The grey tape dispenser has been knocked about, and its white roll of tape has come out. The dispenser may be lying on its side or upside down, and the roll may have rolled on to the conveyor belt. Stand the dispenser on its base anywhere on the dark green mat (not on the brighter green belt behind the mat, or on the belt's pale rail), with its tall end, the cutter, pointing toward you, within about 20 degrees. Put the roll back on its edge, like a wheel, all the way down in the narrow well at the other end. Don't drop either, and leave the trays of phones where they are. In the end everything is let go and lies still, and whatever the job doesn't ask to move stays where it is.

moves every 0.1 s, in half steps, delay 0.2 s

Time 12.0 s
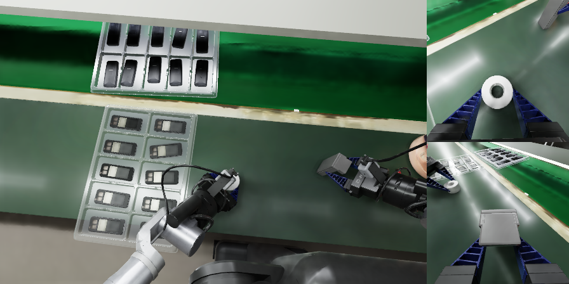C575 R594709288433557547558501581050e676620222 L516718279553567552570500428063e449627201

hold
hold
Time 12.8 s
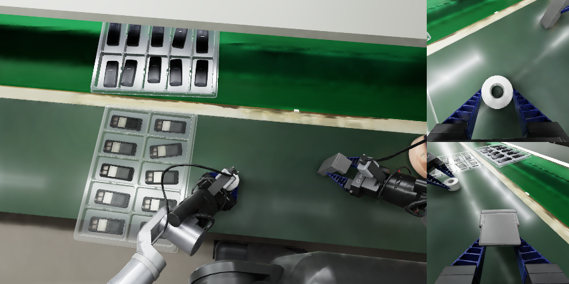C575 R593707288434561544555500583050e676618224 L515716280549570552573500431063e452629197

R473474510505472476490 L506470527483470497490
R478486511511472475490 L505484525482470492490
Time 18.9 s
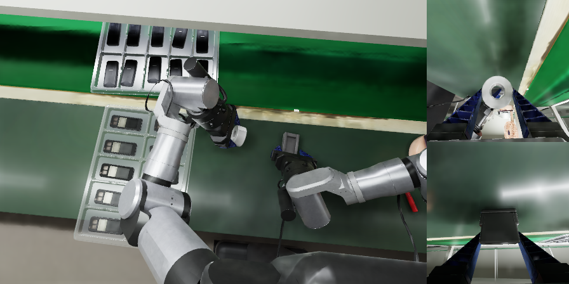C575 R566719304512582556402500522071e611627267 L520703310542590491523499597063e472639256

L532502497
R498480490500500500505 L552502495
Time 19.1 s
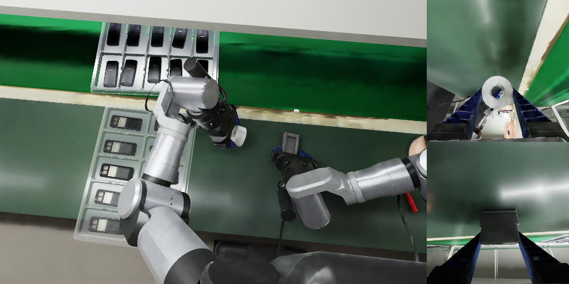C575 R566719304512582556402500522071e611627267 L520703310542590491522500598063e472639256

R496458480500500500505 L560502495
R505442476500500500509 L566504494
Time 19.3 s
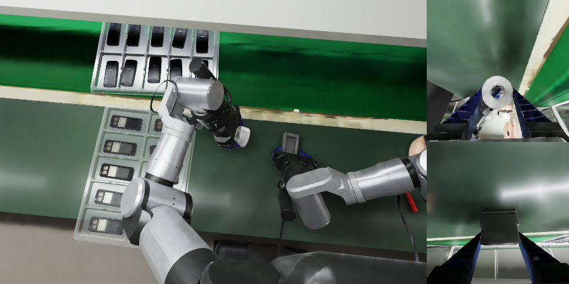C575 R566718303513582556403500522073e611626267 L525704310542591491522500598063e474640256

R517436474500500502506 L566504494e521504510
R518448478 L552502495e514500509
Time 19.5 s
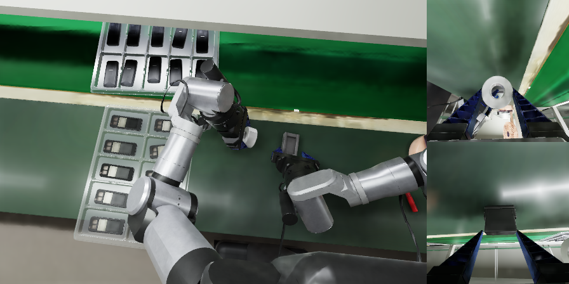C575 R567712300513582556403500522078e613624268 L532704309542590491522500598063e476641257

R534462485 L548502494
R556470492 L550504495
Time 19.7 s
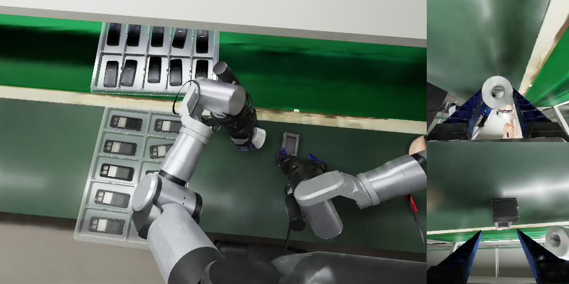C575 R569708299513582556403499523081e615623269 L536704309542590491522500598063e478641257

R569470496 L556502494
R538480496 L534500497
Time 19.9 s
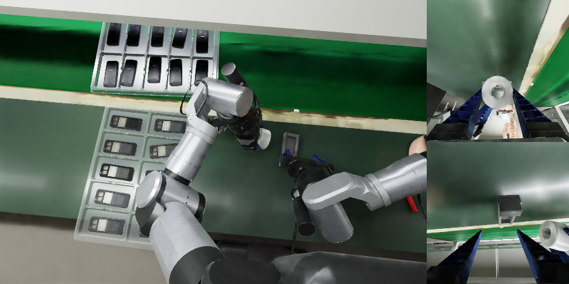C575 R573705297512582556403499523081e619620270 L541705308542591491522500598063e480642258

R540482496 L534500497
R554476495 L542502497
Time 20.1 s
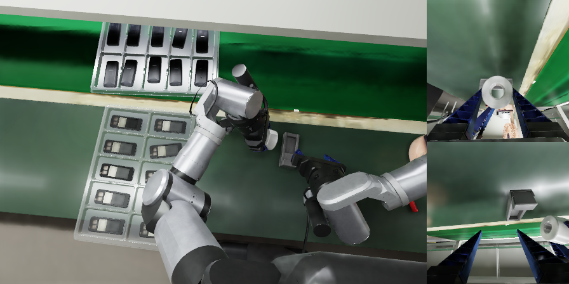C575 R579702297512582556403499523081e625618271 L546705308542590491522500598063e483643259

R570474493 L556504494
R542482495 L534504497
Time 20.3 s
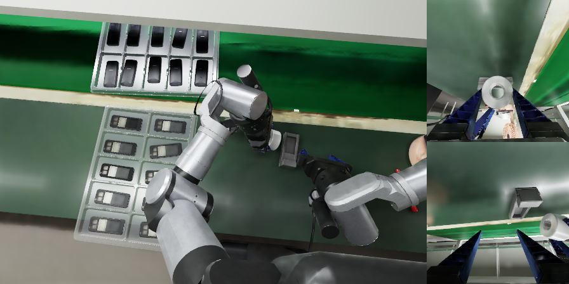C575 R583701296512582556403499523081e629616271 L549705308542590491522500598063e484643259

R542482495 L530502496
R554476495 L536504498500498500490
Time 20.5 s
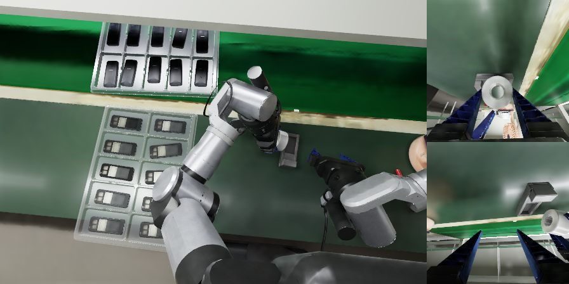C575 R590698296513582556403499523081e635613270 L554706307542590491522499597063e487643260

R568474494 L548502494
R542482495 L530502496
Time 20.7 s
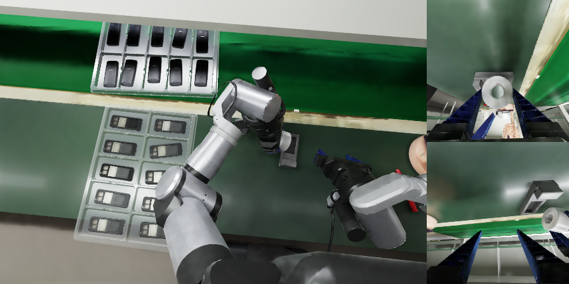C575 R594697295512582556403499523081e639611270 L557706307542590491522499598063e489644260

R542482495e552484477 L524502497
R550478495e562480466 L526504499
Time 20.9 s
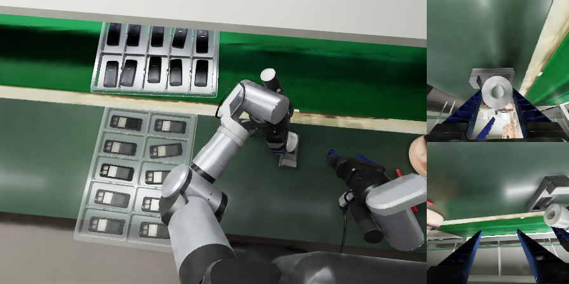C575 R601694295512582556403499523081e646607268 L561706306542590491522500598063e492644261

R556480492 L530502498
R541482493 L522502499
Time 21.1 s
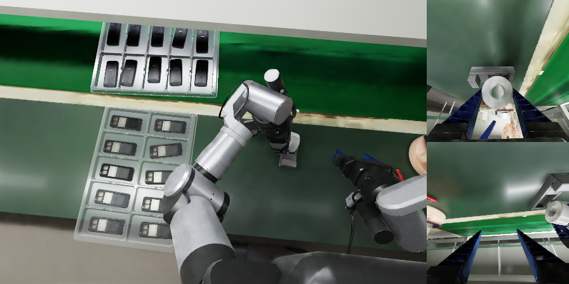C575 R607692294512582556403499523081e652605265 L564707306542590491522500598063e494644261

R524490497 L512500499
R518490500e526494478 L506500499
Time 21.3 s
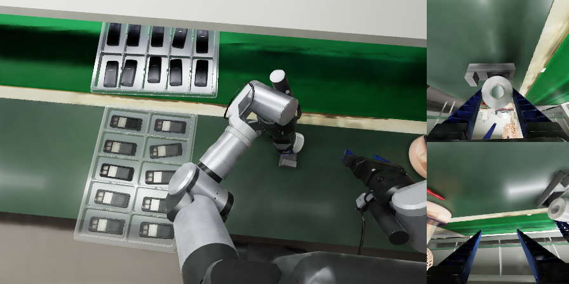C575 R610691294512582556403499523081e656603263 L566707306542590491522500598063e495644261

R520490500e530494475
R522492497
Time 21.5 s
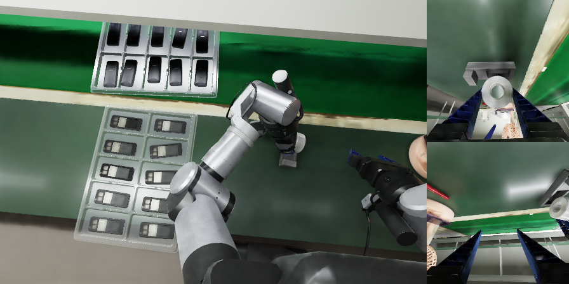C575 R613690293512582556403499523081e659601261 L567707306542590491522500598063e495644262

R516492497
R514492497
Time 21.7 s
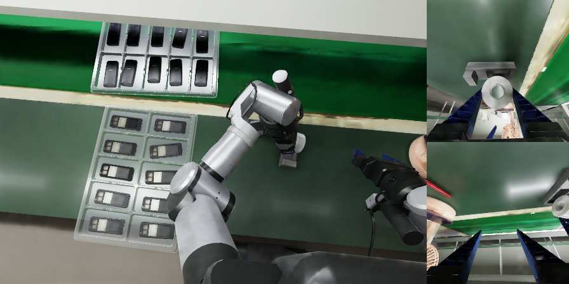C575 R615689293512582556403499523081e662601258 L567707306542590491522500598063e496644262

R512492499
R513492501
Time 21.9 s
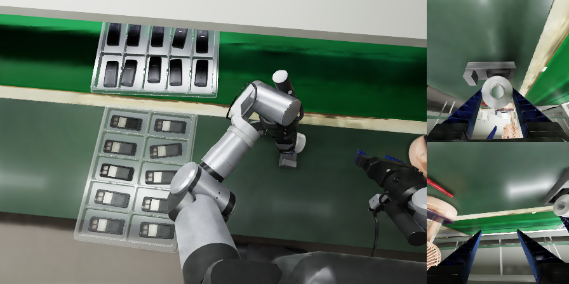C575 R617688293512582556403499523081e663600257 L567707306542590491522500598063e496644262

R512494499 Le493494508
R510494500e515500485 Le491492508
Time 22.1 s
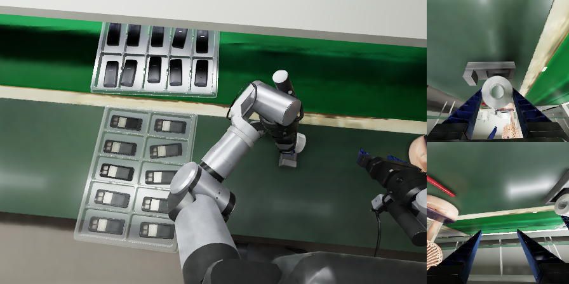C575 R618688293512582556403499523081e665598256 L567707306542590491522500598063e495644262

R504496501e510502488
hold
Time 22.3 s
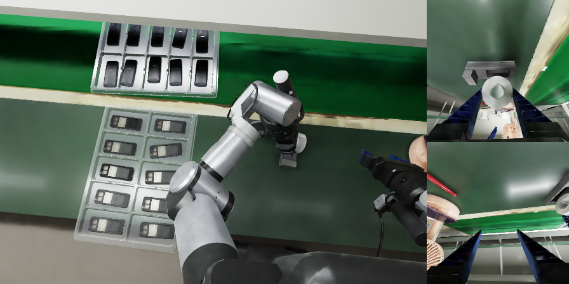C575 R620687293512582556403499522081e666598255 L567707306542590491522499598063e495644262

hold
hold
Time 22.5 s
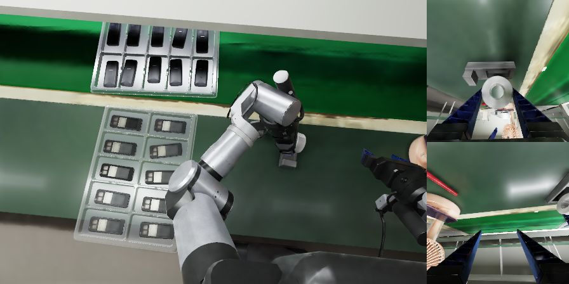C575 R620687293512582556403499523081e667598254 L567707306542590491522499598063e495644262

L500504502500502498490
L499510506
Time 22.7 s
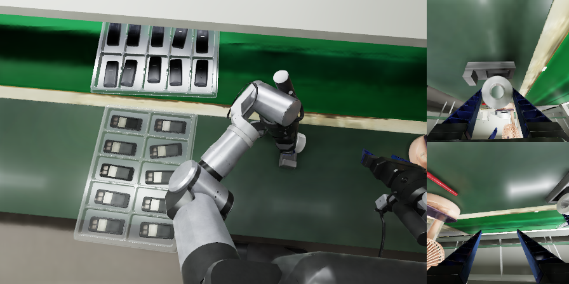C575 R620687293512582556403499523081e667598254 L567707306542590491522499598063e495644262

L497516505
L500516502498502500490
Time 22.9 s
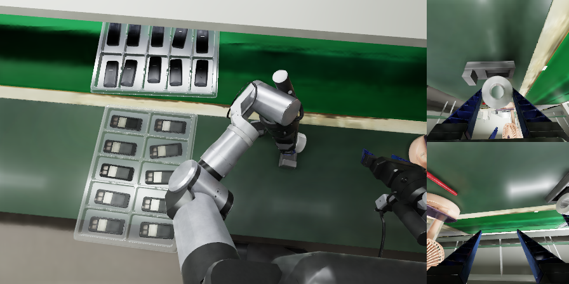C575 R620687293512582556403499523081e667598254 L567707306543590491523499597063e495643263

L500512500
L506510499
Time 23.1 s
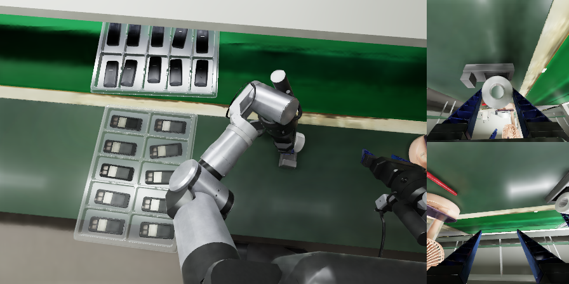C575 R620687293512582556403499522081e667598254 L567709307542590490523499597063e495643263

L510510498
L508508498
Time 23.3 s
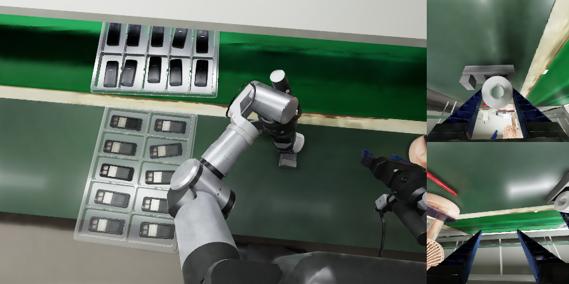C575 R620687293512582556403499522081e667598254 L567710307542590490523500597063e496643263

L502508500498500490490
L500510500495500478490
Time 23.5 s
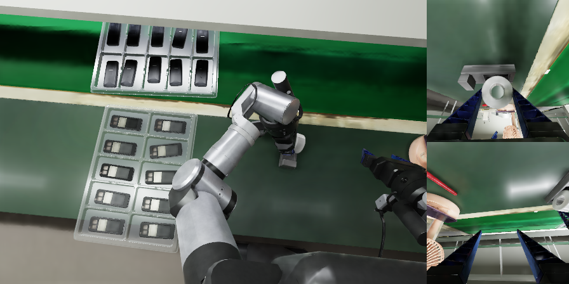C575 R620687293512582556403499522081e667598254 L568711307542590490523500597063e497643263

L494514499491498469490
L492514500491498465490
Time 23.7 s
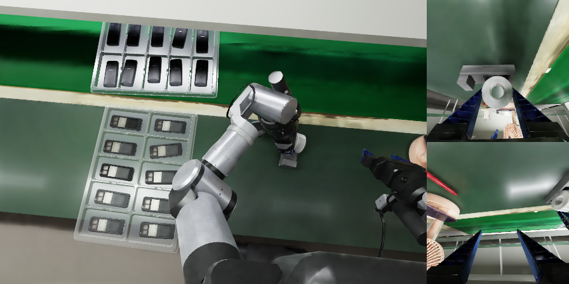C575 R620687293512582556403499522081e667598254 L569711307547588489525499597063e496644263

L492514500490496473490
L494514501492496483490
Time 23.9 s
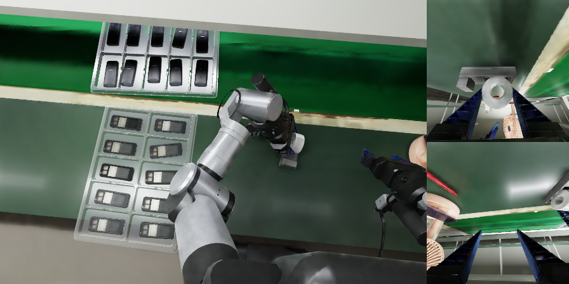C575 R620687293512582556403499522081e667598254 L568712307557581487525498597063e495645261

L497512503496498491490
L498510502
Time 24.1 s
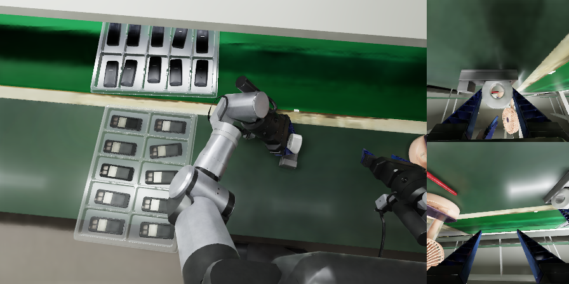C575 R620687293512582556403499522081e667598254 L568713306564575485524499597063e495645261

L498510502
L500500500
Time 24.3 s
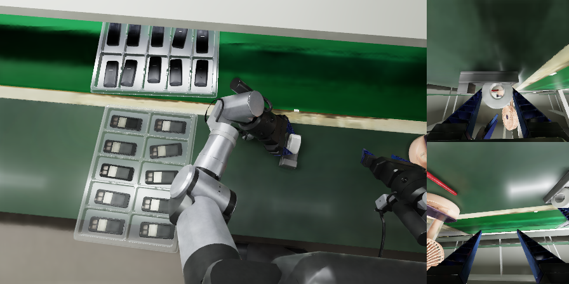C575 R620687293512582556403499522081e667598254 L568714306567573484524500597063e496645261

L500500500500500500490
hold
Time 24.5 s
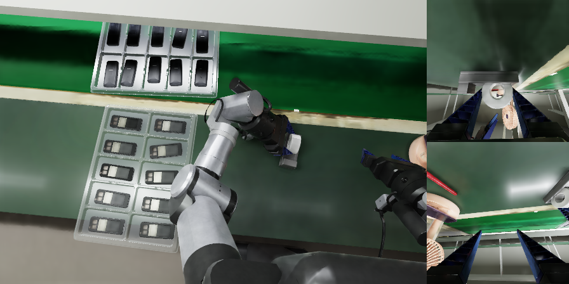C575 R620687293512582556403499522081e667598254 L568714306567573484524500597063e496645261

hold
hold
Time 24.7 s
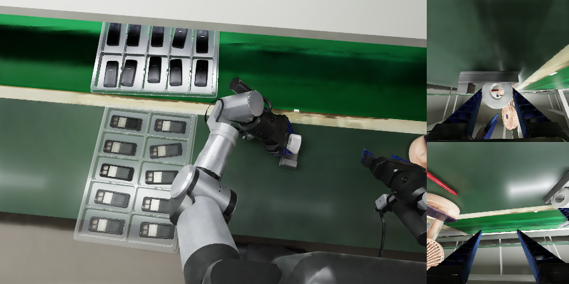C575 R620687293512582556403499522081e667598254 L568714306567573484524500597063e496645261

hold
L500502500500500500522
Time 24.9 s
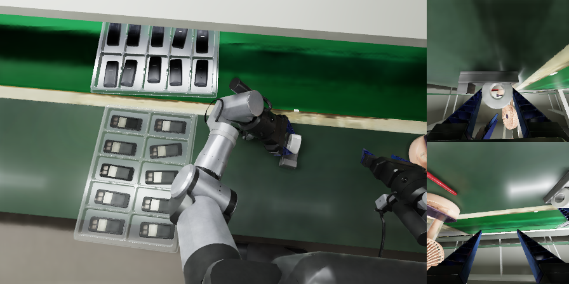C575 R620687293512582556403499522081e667598254 L568714306567573484524500597063e496645261

L500502500500500500522
L500500500500500500519
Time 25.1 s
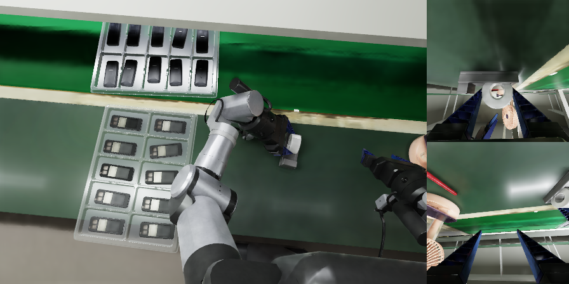C575 R620687293512582556403499522081e667598254 L568714306567573484524500597065e496645261

hold
hold
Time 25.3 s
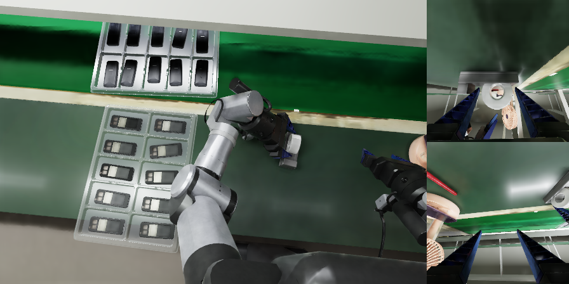C575 R620687293512582556403499522081e667598254 L568714307567573484524500597083e496645261

hold
hold
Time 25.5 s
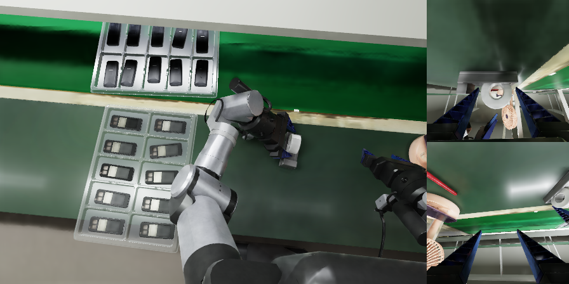C575 R620687293512582556403499522081e667598254 L568714307567573484524500597084e496645261

L490482500
L480464502
L468432511502500500507
L460408515502500500507
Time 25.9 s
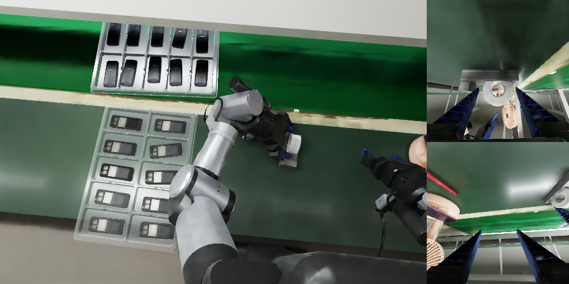C575 R620687293512582556403499522081e667598254 L566711306566573483524500597084e493644261

L466410515502500500505
L478424511
